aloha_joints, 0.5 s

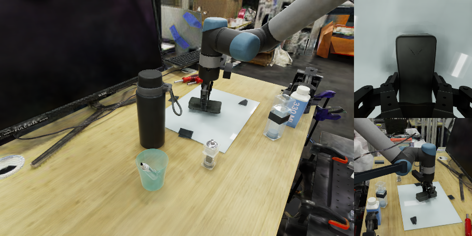R joints -201 -61 104 -134 -90 142, 601 -85 43, 0 0 -100, -30 95 0, 45. Camera 303 581 450, 45 -70 -56, -83 -56 4
[-3.505, -1.056, 1.823, -2.339, -1.573, 2.473, 0.53]

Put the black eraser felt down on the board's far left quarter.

[-3.355, -0.946, 1.648, -2.270, -1.573, 2.622, 0.29]
